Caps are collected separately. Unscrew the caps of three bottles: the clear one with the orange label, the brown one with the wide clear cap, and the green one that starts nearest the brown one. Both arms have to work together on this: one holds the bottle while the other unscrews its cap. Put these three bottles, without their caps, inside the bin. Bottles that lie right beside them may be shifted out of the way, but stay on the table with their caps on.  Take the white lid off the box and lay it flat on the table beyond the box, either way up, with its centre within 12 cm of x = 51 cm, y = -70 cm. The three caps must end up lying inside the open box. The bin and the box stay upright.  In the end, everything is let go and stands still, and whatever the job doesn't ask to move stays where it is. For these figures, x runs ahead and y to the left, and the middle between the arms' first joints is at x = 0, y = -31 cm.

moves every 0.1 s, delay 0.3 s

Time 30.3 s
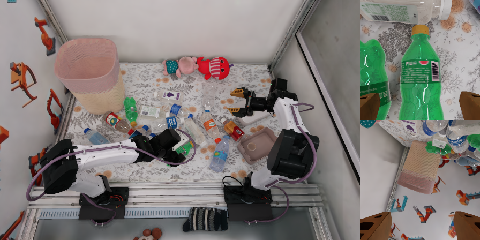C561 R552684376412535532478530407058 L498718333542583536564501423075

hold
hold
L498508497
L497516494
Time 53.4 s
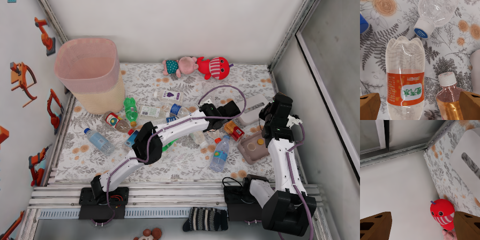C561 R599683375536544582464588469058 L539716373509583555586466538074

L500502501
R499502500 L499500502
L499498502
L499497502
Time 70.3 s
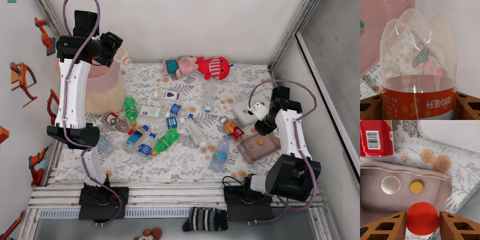C561 R596707353510598516580482557029 L432642405513566574552432552055

R496555484491505509500 L447526542501498506500
R496549495497503507500 L458538537497499507500
R497543500499502505500 L466545532494499508500
R498532503501502504500 L476556524488500510500
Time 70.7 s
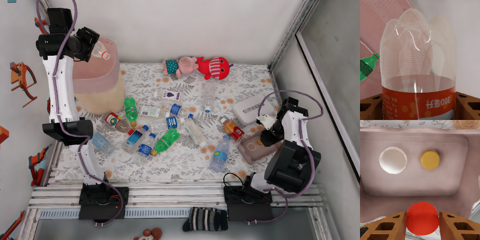C561 R601720344505600501588496547029 L412646413503566575550434556055

R498525502500501504500 L480567520484500511500
R497515501500501505500 L482579513480501513500
R496510499499501505500 L486585505476504514500
R495507496497501505500 L489582500477511516500
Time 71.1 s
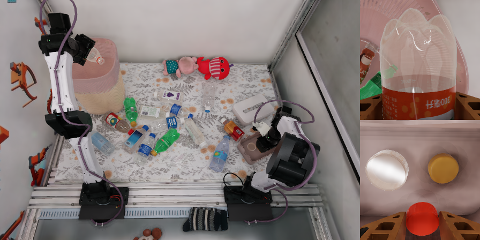C561 R601732344504600500588496547029 L402665421497576565553446565055

R494507493496501506500 L490579499479518516500
R494507492496501506500 L495575494480527516500
R493507491495501506500 L498567498484535516500
R494506492496501505500 L499555500489540515500
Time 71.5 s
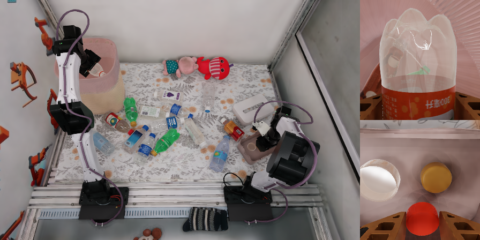C561 R601733345505600503588494546029 L398691419492590542563472573055

R495503493497500504500 L500547502491542514500
R496501493497500503500 L500537503494539511500
R497501494497500502500 L500531505496535510500
R497501495 L500522505498524507500
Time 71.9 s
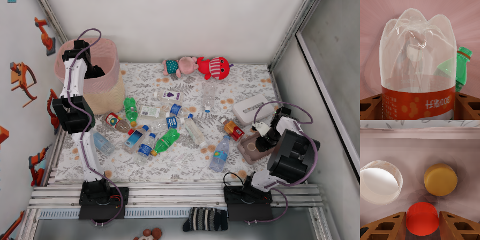C561 R601735345502600501589498546029 L399708415493596529584490554055

R499500497 L500516506499514504500
L499510507500507502500
L499509507500504501500
R500499501500500500514 L500509506500503501521
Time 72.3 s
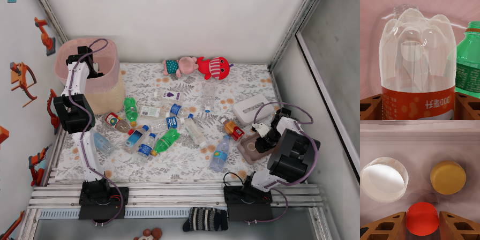C561 R600735343500600499589501545029 L399715414494597525596499527055

R501499501501500500511 L500508506501502500521
R501499501501500500506 L499505506501501500513
L500503504
L500502502
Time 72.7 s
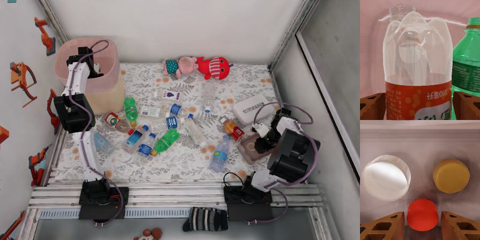C561 R600735343499600498589501545041 L399717414494597525598500522074

hold
L500498502
L500497502
L500497502
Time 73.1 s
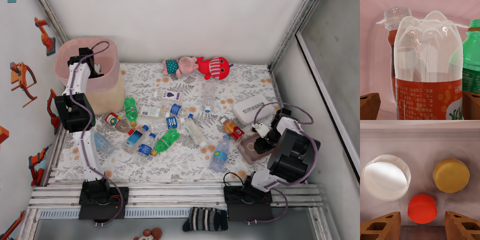C561 R600735343499600498589502545041 L399718415494597525598501521075

L501498501
hold
hold
hold
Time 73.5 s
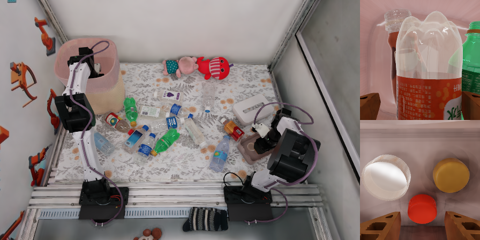C561 R600735343499600498589502545041 L399718416494596526598501521075

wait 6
R500489502 L501484501503501502500
R500479502 L501469503505502504500
R500464502 L502445503510504506500
R500453502 L503423502514505507500
R496445501499500500508 L504408493516506508500
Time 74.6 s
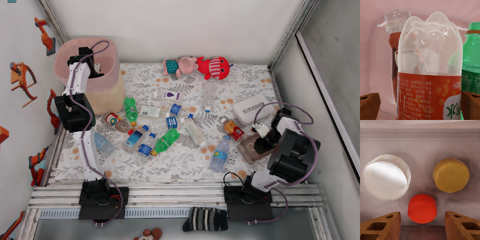C561 R600734343499600499589502545041 L398717416494596526598501521075

R491441497497500501508 L504394487519505508500
R486441495496500502516 L504389480522504507500
R483443494495500502512 L504391475522503506500
R480450494494501502517 L504400471522501504500
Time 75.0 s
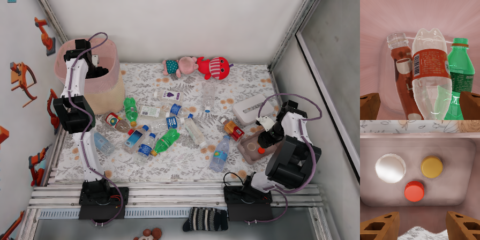C561 R601720346501600503589498545045 L399703418491593537598502518075

R480455494494501502511 L505408469521500502500
R485472492494502502506 L505421471519499501500
R490487491494503502500 L504431473517499500500
R494497491494503502500 L502452481512499499500
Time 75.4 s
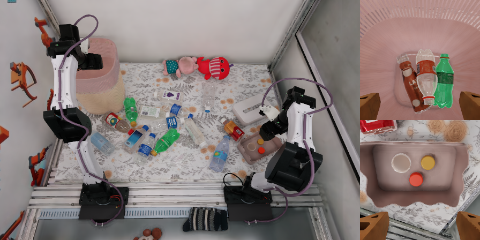C561 R598703348501600504588497547066 L400673413488582556598503517075

R495499495496502501500 L502468487508499499500
R497499498497502500500 L503479491506500498500
R497499500 L504483491505500498500
R498499500 L503483491505500498500
